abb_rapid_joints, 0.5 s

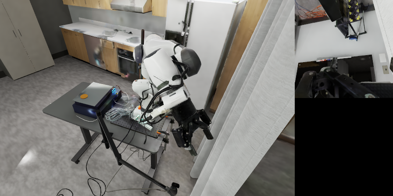R joints -70 5 9 -87 31 128 -45, 593 421 598, 32 64 -70, -89 46 1, 87. Camera 932 363 1027, -73 -29 -61, -37 93 0
MoveAbsJ [-70.1,4.9,8.8,-86.7,31.4,127.5,-45.0], vmax, fine, tool0;
g_MoveTo 87.0;

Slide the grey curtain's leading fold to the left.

MoveAbsJ [-68.2,18.3,11.4,-71.9,32.9,131.5,-46.8], vmax, fine, tool0;
g_MoveTo 87.3;
